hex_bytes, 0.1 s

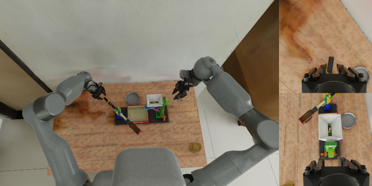R 208 954 451, -29 96 -3, -3 2 100, 37. L -245 1129 525, 18 98 10, 58 -19 79, 30. Camera 1272, 0 90 44, 100 0 0

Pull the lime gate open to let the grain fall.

7EC7FD8298167FB7F896280A7FD8037F5804817A8E
